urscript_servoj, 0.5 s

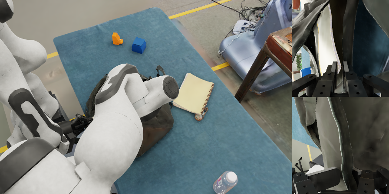R joints 90 -30 -71 -151 14 135 -36, 330 -1 197, -30 54 -79, -2 -83 -56, 0. L joints -78 3 -12 -167 69 116 -125, 174 39 83, 83 24 -50, -48 -14 -87, 7. Camera 172 -516 1048, 25 48 -84, 89 -45 0
servoj([1.5757, -0.5193, -1.2349, -2.6341, 0.2423, 2.3590, -0.6361]) # right
rq_move(254) # right
servoj([-1.3596, 0.0560, -0.2080, -2.9185, 1.2113, 2.0307, -2.1875]) # left
rq_move(233) # left

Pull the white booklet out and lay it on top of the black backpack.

servoj([1.4813, -0.7467, -1.2271, -2.8017, 0.0766, 2.5429, -0.9724]) # right
servoj([-1.3847, 0.0932, -0.2221, -2.8997, 1.1681, 1.9985, -2.2233]) # left
rq_move(255) # left
